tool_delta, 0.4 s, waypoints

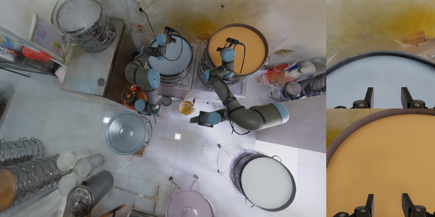R 457 896 641, 31 70 64, 90 0 -43, 41. L 0 977 863, 31 71 64, 90 0 -44, 40. Camera 1308, -9 99 14, 100 10 0

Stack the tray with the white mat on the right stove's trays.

R446358464493500507499 L456361517494500506499
